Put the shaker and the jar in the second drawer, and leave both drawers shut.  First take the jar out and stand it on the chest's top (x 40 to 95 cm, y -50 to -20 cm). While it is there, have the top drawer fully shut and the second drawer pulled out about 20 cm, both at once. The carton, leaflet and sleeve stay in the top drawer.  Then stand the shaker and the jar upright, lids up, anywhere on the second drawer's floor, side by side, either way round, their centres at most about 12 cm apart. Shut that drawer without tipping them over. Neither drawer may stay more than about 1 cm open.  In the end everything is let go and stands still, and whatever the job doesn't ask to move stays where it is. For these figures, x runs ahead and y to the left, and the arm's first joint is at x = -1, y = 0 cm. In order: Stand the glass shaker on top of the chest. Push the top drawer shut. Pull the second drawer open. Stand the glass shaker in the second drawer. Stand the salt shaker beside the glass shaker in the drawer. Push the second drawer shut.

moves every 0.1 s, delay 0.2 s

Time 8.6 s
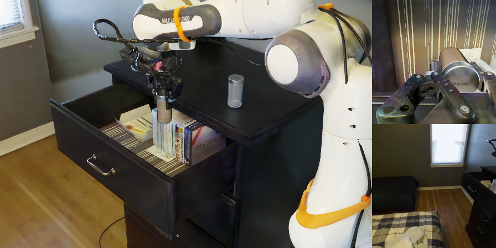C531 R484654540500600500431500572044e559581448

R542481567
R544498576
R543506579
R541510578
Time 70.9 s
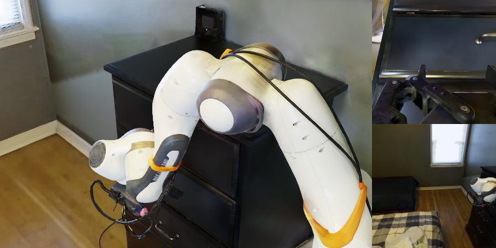C531 R490726530552570549431500572086e526597446

done
